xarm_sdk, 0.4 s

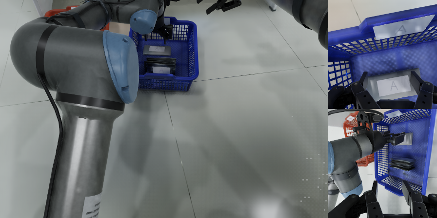R 723 -148 279, 4 71 -71, -4 -71 -71, 44. L 848 9 45, 27 -4 -96, -23 -97 -2, 76. Camera 0 -3 703, 60 -2 -80, -1 -100 2
right.set_servo_cartesian([722.7, -147.6, 279.3, -135.0, 0.1, -3.2])
right.set_gripper_position(432)
left.set_servo_cartesian([848.4, 9.0, 45.0, -178.6, -15.8, -13.9])
left.set_gripper_position(734)

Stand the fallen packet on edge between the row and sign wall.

right.set_servo_cartesian([722.7, -147.6, 279.1, -135.0, 0.1, -3.2])
right.set_gripper_position(426)
left.set_servo_cartesian([844.0, 15.6, 56.9, -176.9, -12.4, -32.4])
left.set_gripper_position(755)
